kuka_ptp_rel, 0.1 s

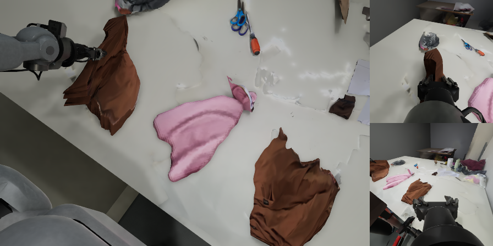R joints 54 -41 -66 94 37 -25 -78, 297 -578 266, 70 39 -60, 48 -87 0, 89. L joints 70 33 -5 -107 -133 10 -11, 479 514 191, 62 9 -78, 27 -96 10, 34. Camera 148 -59 985, 32 21 -92, 56 -83 0

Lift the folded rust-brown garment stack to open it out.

L: PTP_REL {A1 0.06, A2 -0.07, A3 -0.02, A4 0.01, A5 0.01, A6 -0.03, A7 0.00}
L: GRIP(0.0)
